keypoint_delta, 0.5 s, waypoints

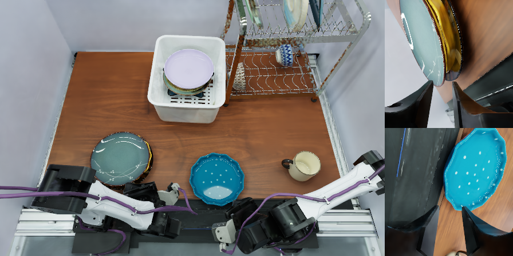R 145 875 188, -52 77 37, -29 -56 77, 34. L -196 891 254, -22 58 78, 23 81 -54, 28. Camera 971, 1 88 48, 100 -1 0

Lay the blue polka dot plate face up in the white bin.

R497536504480486511488486502 L501499501498495504500502498
